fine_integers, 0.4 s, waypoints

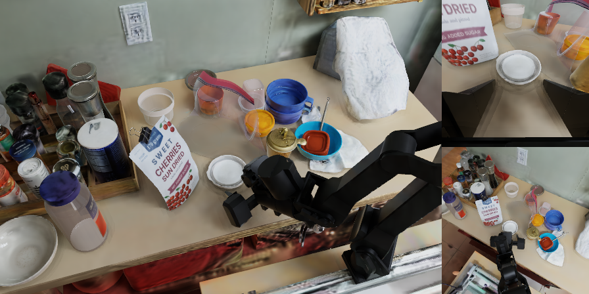R 237 179 22, 75 35 -56, 43 -90 1, 85. Camera -194 347 712, 62 -16 -77, -25 -97 0
23721,17936,2179,-25463,-5863,-13498,8497

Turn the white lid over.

25238,18616,1355,-24803,-5351,-14694,8495
